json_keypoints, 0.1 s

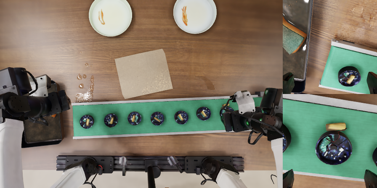R 208 -318 92, -1 0 -100, 20 -98 -1, 83. L 256 333 138, -1 0 -100, 31 -95 0, 82. Camera 288 32 749, 1 0 -100, 0 -100 0
{"right": {"points": [210.2, -318.8, 211.9, 198.2, -267.9, 92.3, 218.6, -368.6, 91.6]}, "left": {"points": [257.0, 333.6, 257.8, 271.6, 284.7, 137.8, 239.7, 381.6, 137.8]}}

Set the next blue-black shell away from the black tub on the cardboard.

{"right": {"points": [212.4, -326.8, 202.7, 205.1, -276.5, 82.3, 218.6, -378.7, 83.0]}, "left": {"points": [257.4, 333.6, 257.5, 271.9, 284.2, 137.6, 239.9, 382.0, 137.5]}}
